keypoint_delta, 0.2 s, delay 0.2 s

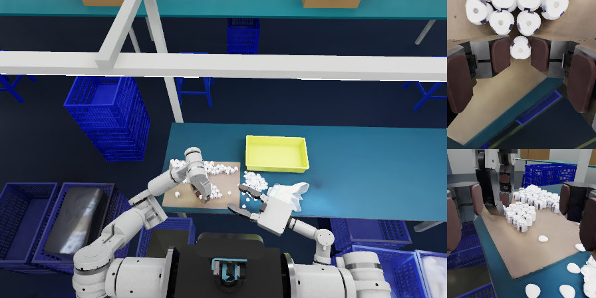R 44 1220 514, -86 10 49, 50 3 87, 101. L -139 1319 552, -1 100 -1, 66 0 -75, 26. Camera 1332, -1 83 55, 100 1 0

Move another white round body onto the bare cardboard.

R501503497500500500499501500 L493481494503499496497499503
